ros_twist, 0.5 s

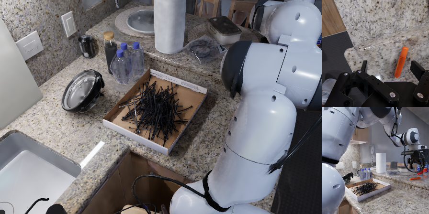R 691 -146 231, 11 -6 -99, 49 87 0, 89. Camera -244 78 871, 68 19 -71, 26 -96 0

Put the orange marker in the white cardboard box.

twist: {linear: {x: 0.107, y: -0.001, z: -0.009}, angular: {x: 0.04, y: -0.08, z: -0.12}}
gripper: {position: 0.089}
